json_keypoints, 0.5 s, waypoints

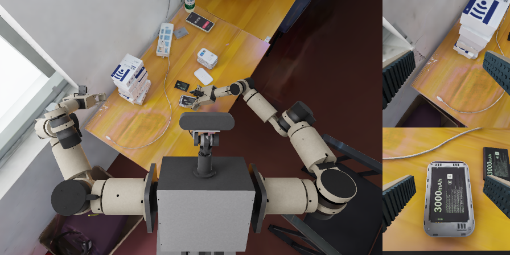R 496 50 50, 16 66 -74, 97 -23 1, 75. L 410 447 291, 57 1 -82, 2 -100 1, 76. Camera -20 50 1215, 30 -1 -95, 0 -100 1
{"right": {"points": [476.9, -28.7, 138.6, 450.1, 61.2, 49.9, 542.7, 39.0, 50.5]}, "left": {"points": [341.8, 445.7, 389.8, 411.2, 398.8, 291.4, 409.0, 494.4, 290.8]}}

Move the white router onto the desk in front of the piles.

{"right": {"points": [481.5, -14.7, 147.3, 451.5, 66.4, 51.3, 544.6, 44.6, 51.4]}}
